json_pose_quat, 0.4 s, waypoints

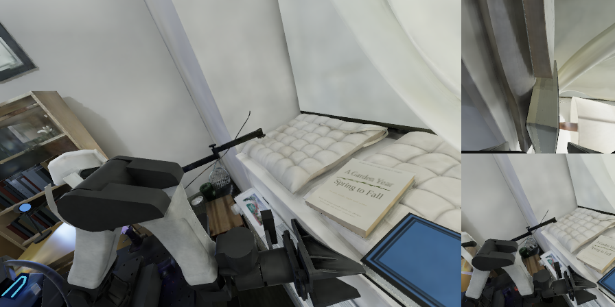R 488 -142 78, 98 -15 -14, 14 -3 99, 73. Camera 392 -276 446, -1 90 -43, 91 -17 -37
{"arm": {"position": [0.488, -0.142, 0.078], "rotation": [0.496, 0.575, 0.491, 0.427], "gripper": 0.073}}

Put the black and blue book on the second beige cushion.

{"arm": {"position": [0.541, -0.153, 0.080], "rotation": [0.524, 0.557, 0.465, 0.445], "gripper": 0.074}}
